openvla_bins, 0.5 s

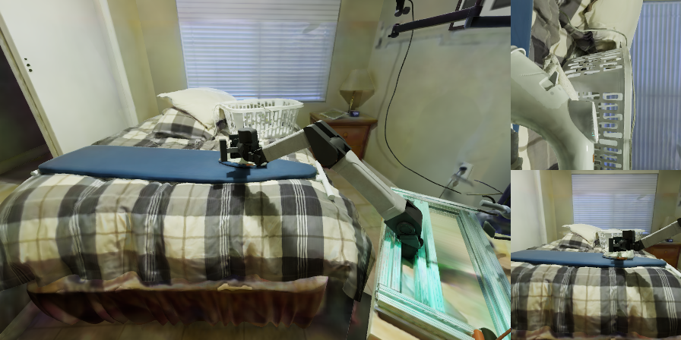R -39 -134 957, -30 -36 88, -1 -93 -38, 54. Camera 572, 1 -89 -46

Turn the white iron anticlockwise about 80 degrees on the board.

124 124 138 128 128 128 188
